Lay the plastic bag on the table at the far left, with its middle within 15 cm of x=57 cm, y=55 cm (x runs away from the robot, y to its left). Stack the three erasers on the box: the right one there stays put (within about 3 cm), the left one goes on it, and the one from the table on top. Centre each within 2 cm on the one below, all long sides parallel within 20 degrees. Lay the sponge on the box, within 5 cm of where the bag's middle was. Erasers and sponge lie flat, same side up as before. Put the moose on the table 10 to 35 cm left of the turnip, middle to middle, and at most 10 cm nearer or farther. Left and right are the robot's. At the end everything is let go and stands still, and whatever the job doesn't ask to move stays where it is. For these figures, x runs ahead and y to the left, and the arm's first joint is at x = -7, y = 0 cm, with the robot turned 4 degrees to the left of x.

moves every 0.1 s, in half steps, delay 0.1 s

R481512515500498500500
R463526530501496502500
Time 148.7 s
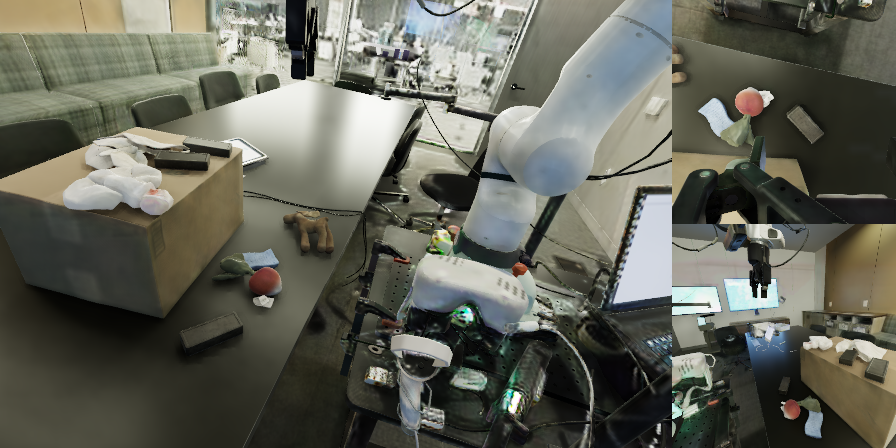C532 R491529393510599491491492401087e603456389

R435542553503494503500
R413554573503490503500
R394564591505488503500
R378570601505488503500
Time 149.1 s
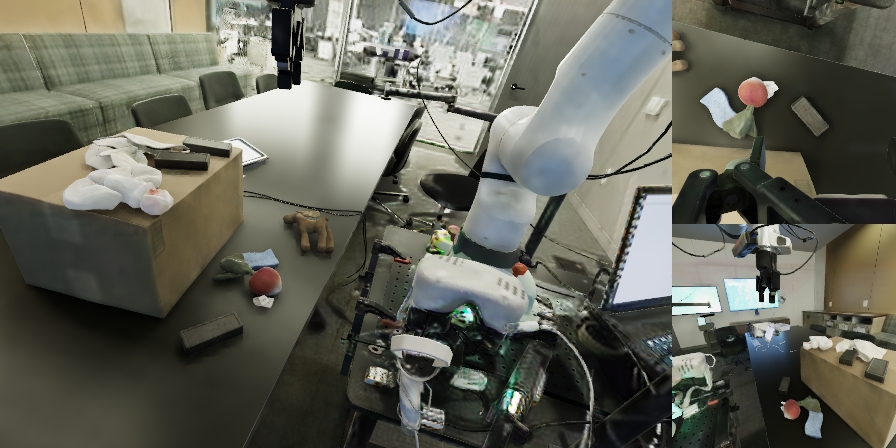C532 R483537400508599491494492400087e595456391

R369572606505486503500
R365572607505486503500
R363572608505486503500
R363572608507484505500
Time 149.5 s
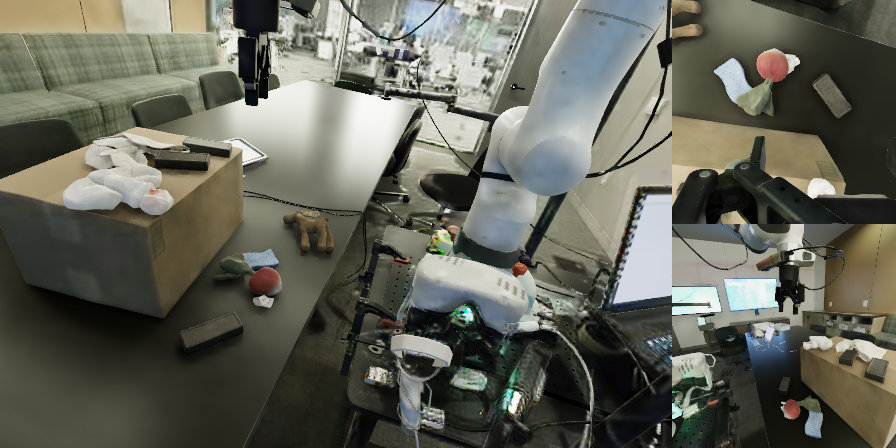C532 R466549413506600493499493400087e578458395

R363572608507484505500
R363574608507484505500
R361574607507486505500
R359576609507486505500
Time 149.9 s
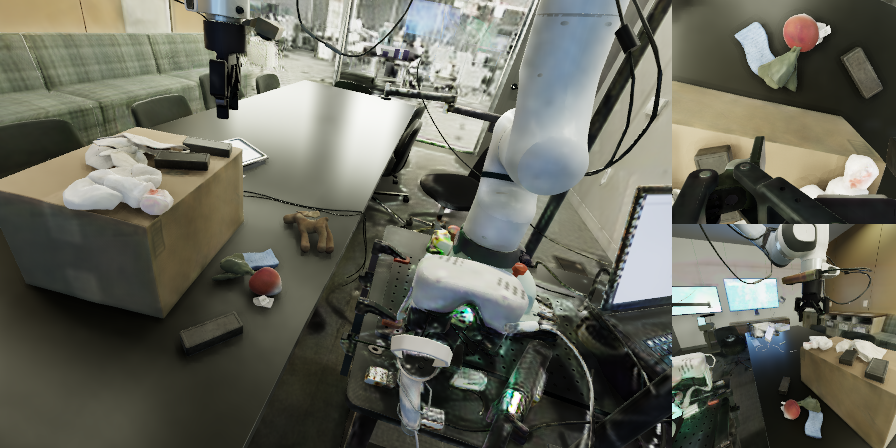C532 R449560427504600495506495400087e560464401

R362576606508484504500
R365576607508484504500
R373572597507486505500
R381566591507488505500
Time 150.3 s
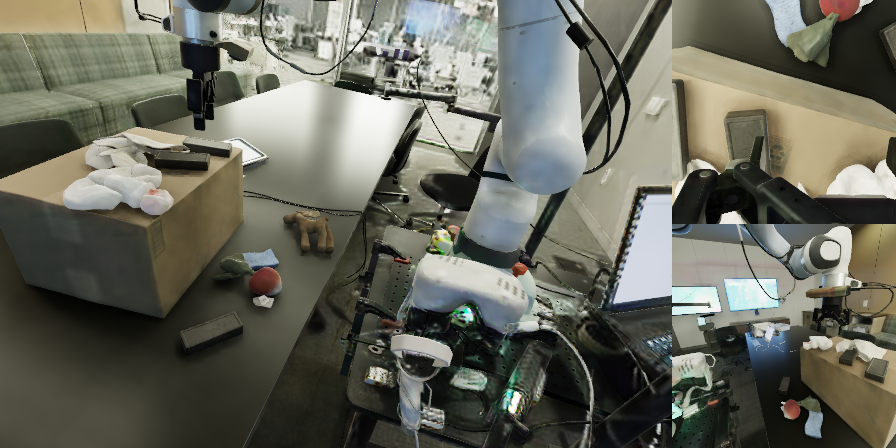C532 R432572440502600497512497401087e543475407

R396558581507488505500
R407550573505490503500
R426540558505492503500
R441534548504494502500
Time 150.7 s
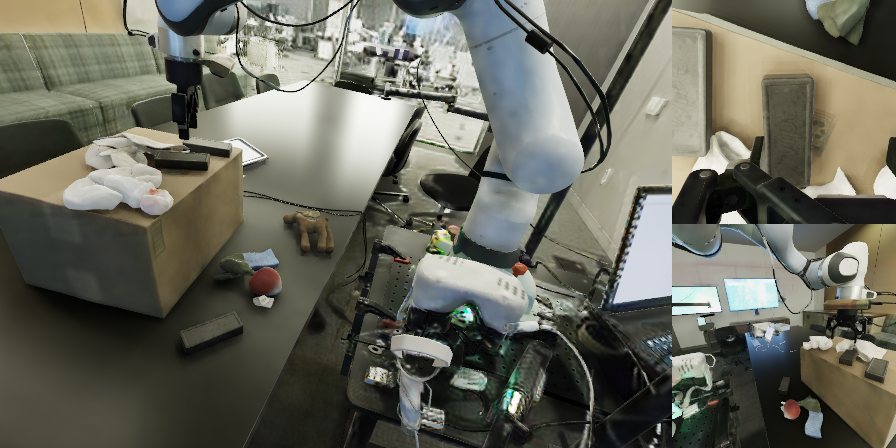C532 R420582449500600498515498401087e533487412

R461520534
R475506523
R485496517
R491490515
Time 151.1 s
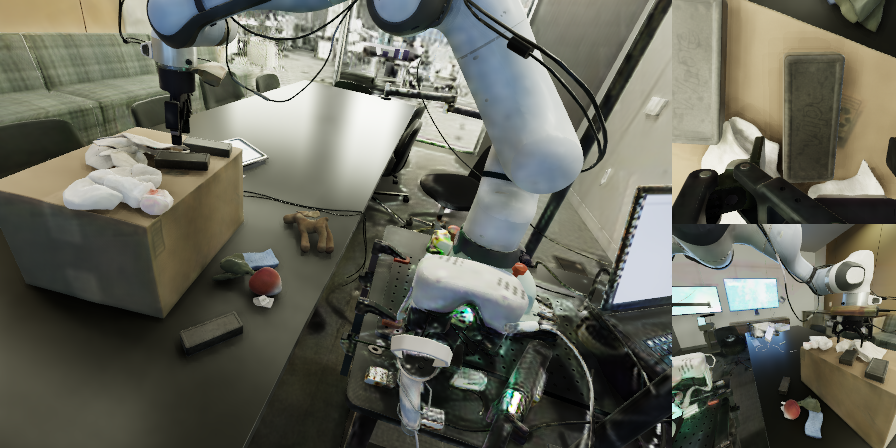C532 R416586452499600499516499401087e529493414

R496490514
R497490513
R499494511
R499498508
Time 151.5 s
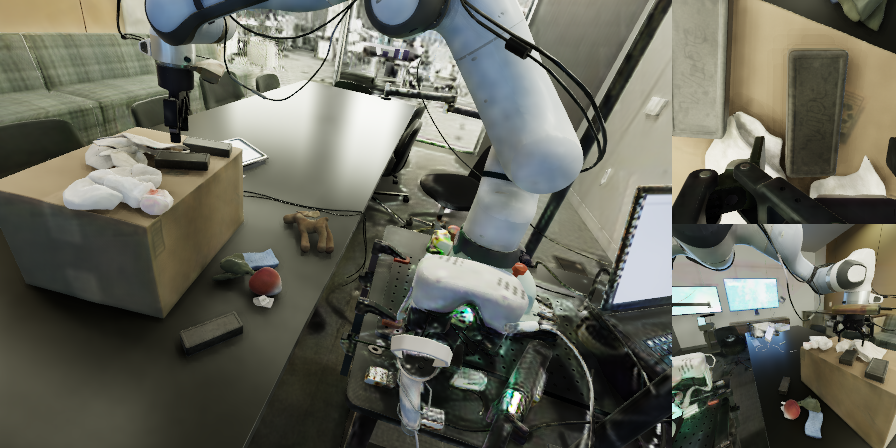C532 R416584453499600499517499401087e528494414

R499502506
hold
hold
hold
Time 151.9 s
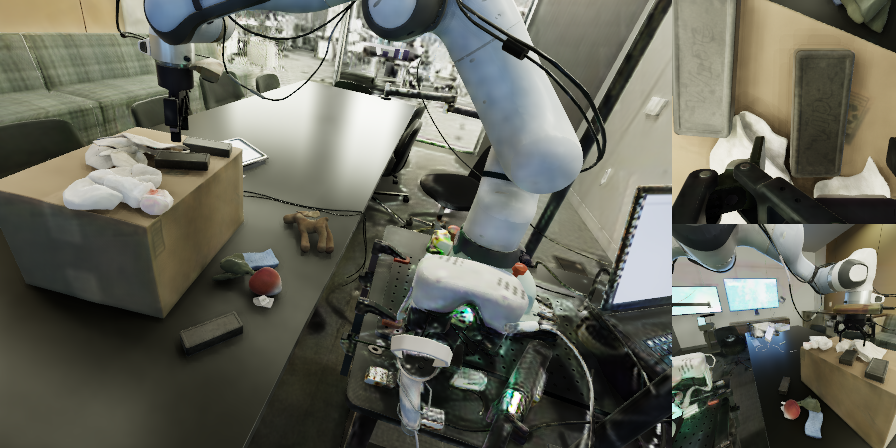C532 R415585453500600500517500402087e528495414

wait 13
R502520496500502500490
R503542495500502500490
R503562495500504500493
R499574496
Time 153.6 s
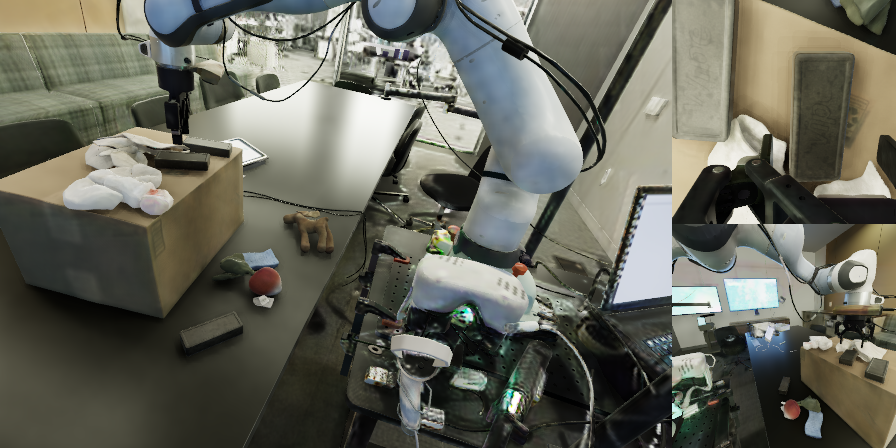C532 R417587453501600499517499402077e527496414

R493574498
R490566498503504503500
R489552499501504504500
R487542500501504504500
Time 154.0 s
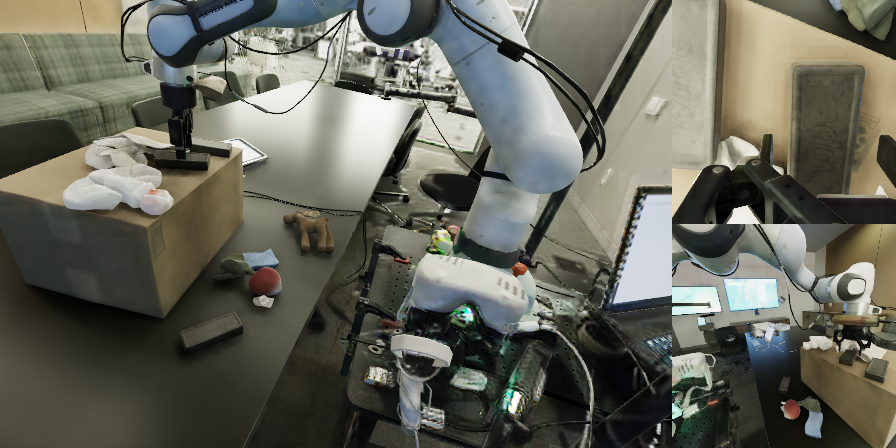C532 R418596453502600499517499402077e526498415

R487528500502504506500
R487520500502504506500
R487514500502504506500
R489512499502504506500
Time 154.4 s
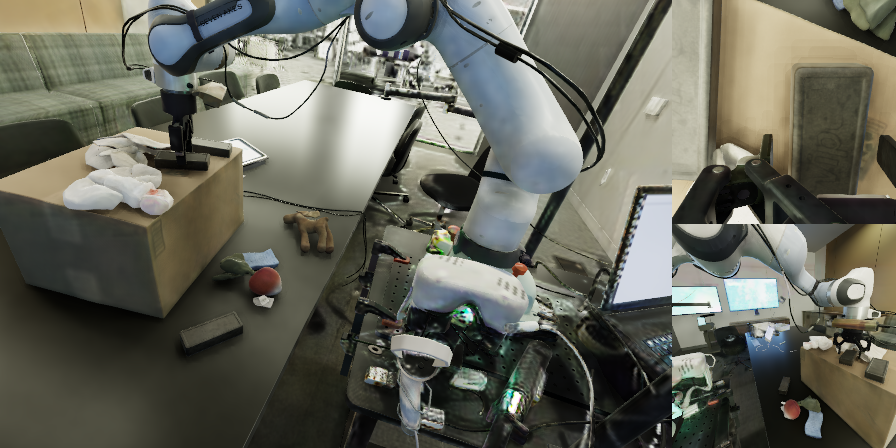C532 R417598453502600499517499402077e525499415

R489512499501504504500
R489512499501504504500
R492510496
R493508498
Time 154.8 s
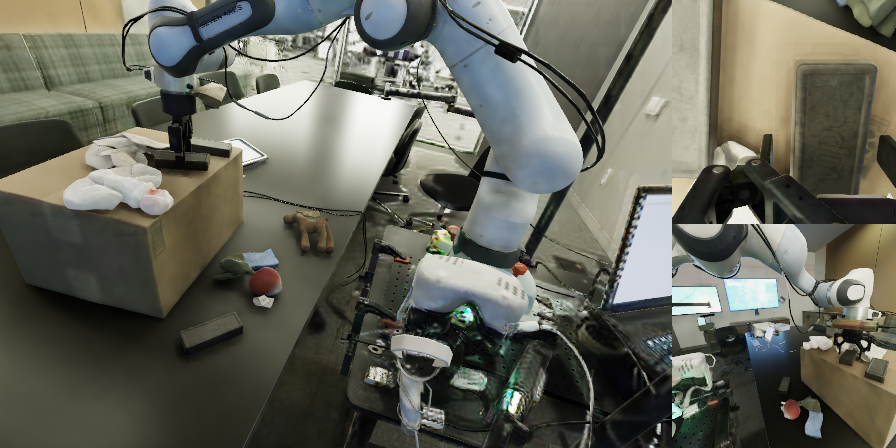C532 R416599453501600500517499401077e525499415

R497506497
hold
hold
hold
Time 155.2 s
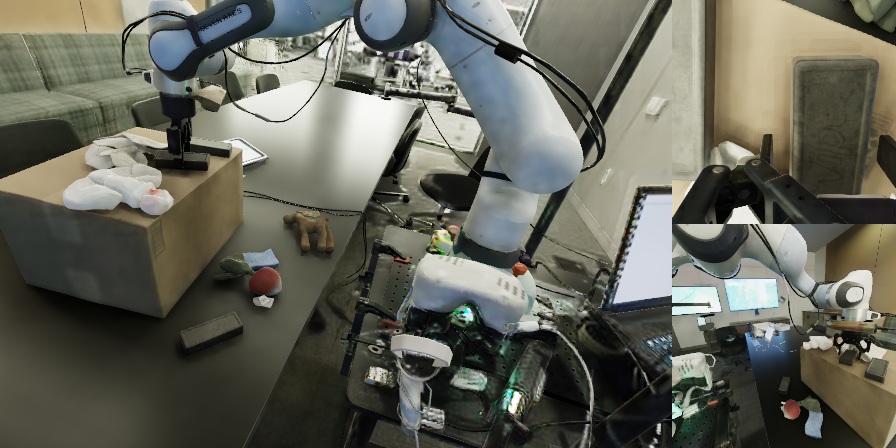C532 R416600453500600500516500401077e525499415

hold
R500498500500500500460
R500498500500500500460
R500496500500500500460
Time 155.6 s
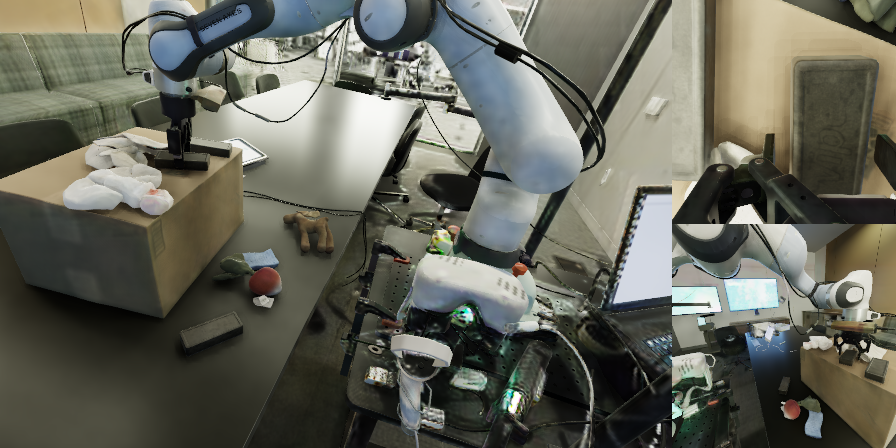C532 R416600453500600500516500401064e525499415

R500496500500500500460
R500496500500500500460
R500496500500500500460
R500478500500500500460
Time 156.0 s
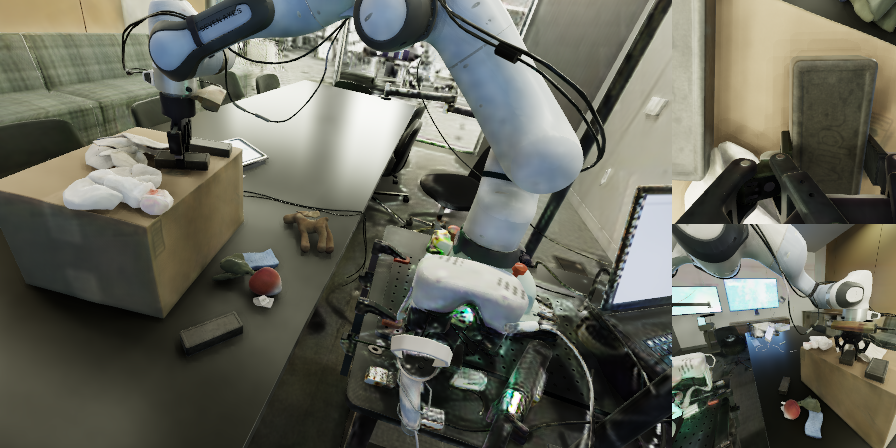C532 R416600453500600500516500401052e525499415

R500460500500500500460
R511432507500502500490
R526412513500504500490
R548404534497506500490
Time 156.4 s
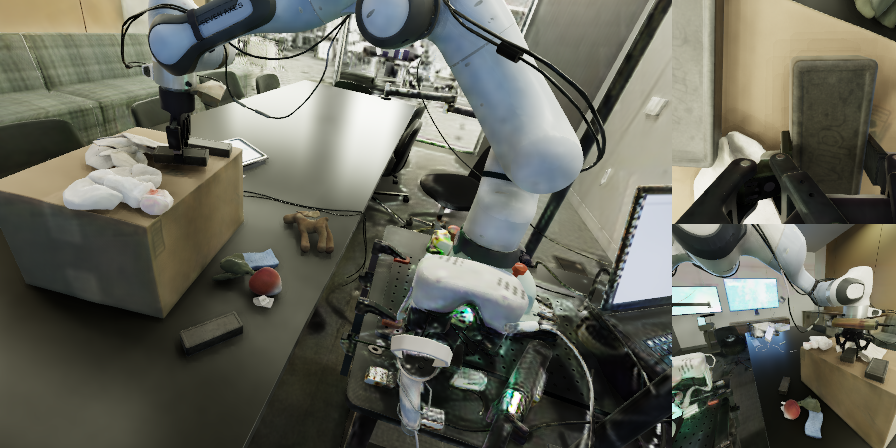C532 R415594454498600501515501401052e527496415

R567404551497506500490
R569424570494506499490
R565442581493506498490
R547470580492502499490
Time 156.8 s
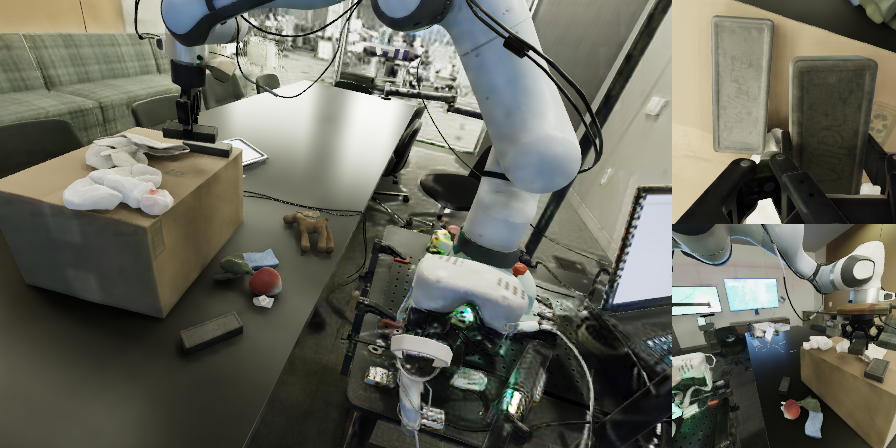C532 R421581466496600503509503400052e531490417

R529490577492500499490
R512514565492498499490
R495526558494498499490
R486542540494496499490
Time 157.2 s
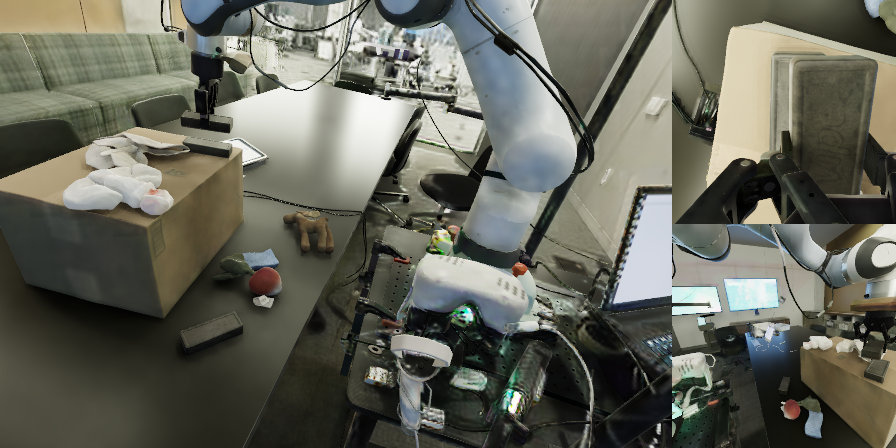C532 R425580478495600502506502400052e533491421

R483552524494494499490
R483552511494494499490
R485546507494494499490
R484534505496494501490
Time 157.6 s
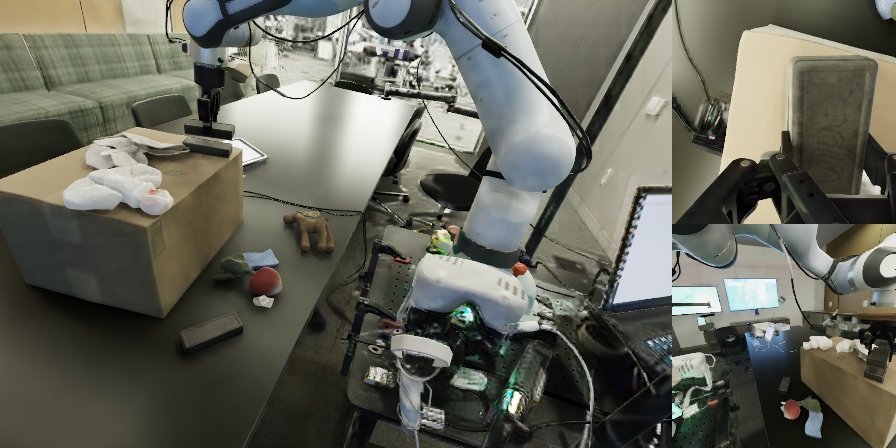C532 R425588480497600501506501400052e531495423

R484524505497494503490
R485514507498494504490
R485508507498494504490
R487504506497494503490
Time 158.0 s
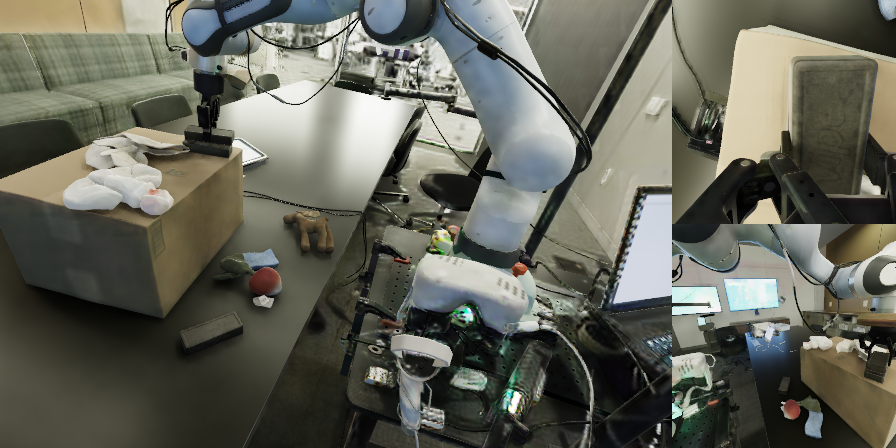C532 R425590480497600501506501400052e530497423

R488504504497494503490
R488504504497494503490
R490504503497494503490
R490504503497496503490
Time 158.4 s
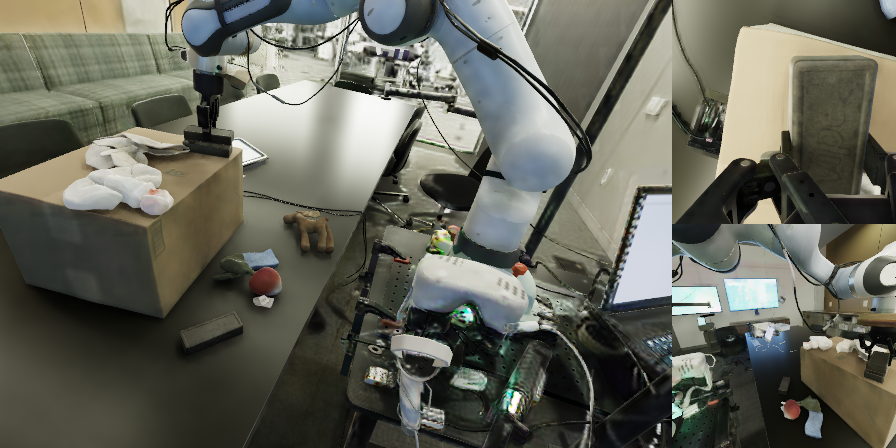C532 R424590480496600501507501400052e530497424

R493504503
R497502503
hold
R500498497
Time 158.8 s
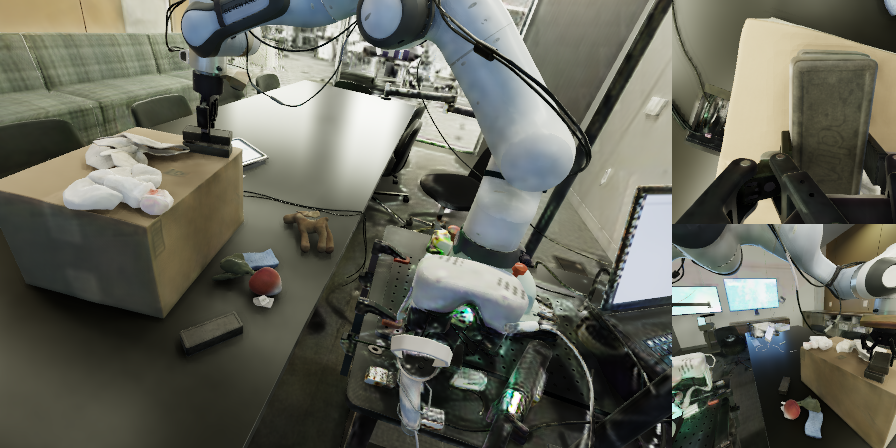C532 R423591481495600500508501400052e529498424

R501496494
R502498493
R503498495
R505500496
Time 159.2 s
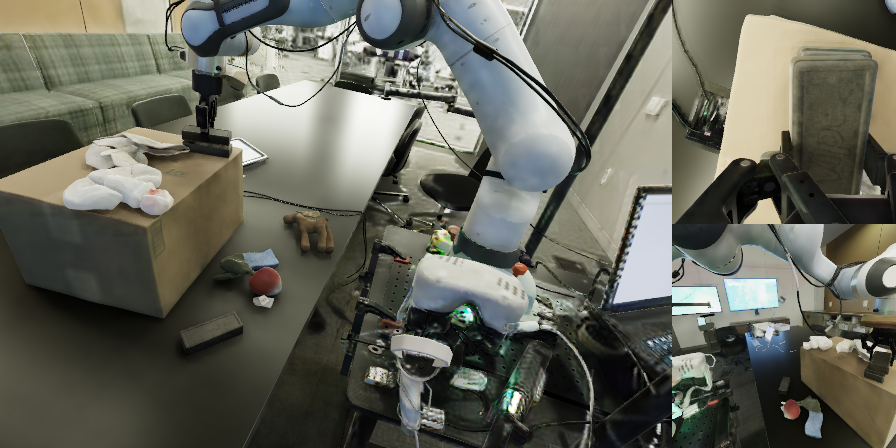C532 R422591481495600500508500400052e529499424

R506500498
R506498498
R504498499
R504498499
hold
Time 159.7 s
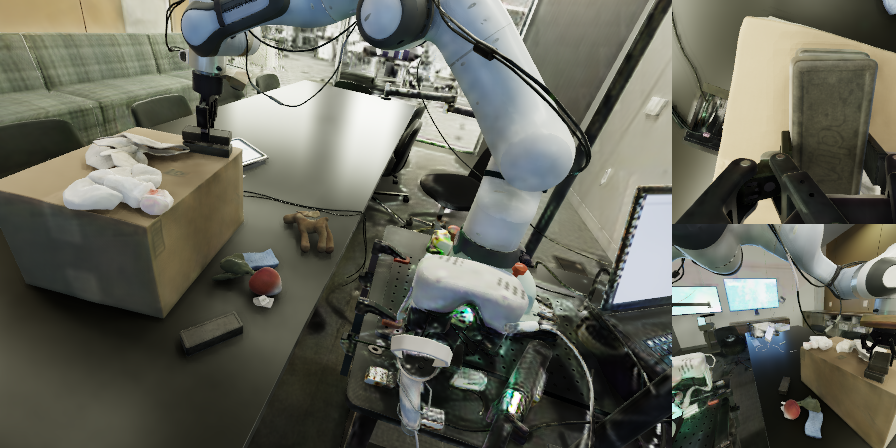C532 R423591481496600500508500400052e529499425

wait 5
R502498499500500500536
R502496499500500500536
R502496499500500500536
R502498499500500500528
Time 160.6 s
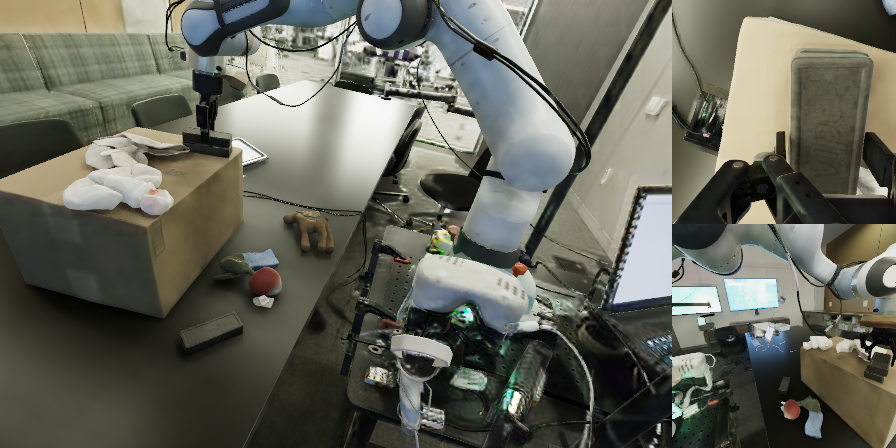C532 R423591481495600500508500400068e530498424

R502472496500502500519
R501446492500502500510
R497424458500506497500
R491410425500512497500
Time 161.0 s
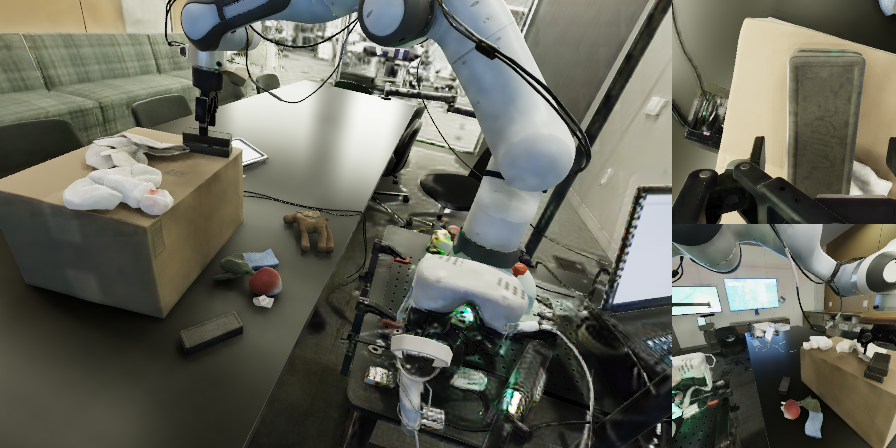C532 R423585479496600499508499400087e530496423

R487420382502516496500
R486434352502518496500
R492460334503518495500
R500476331505520493500
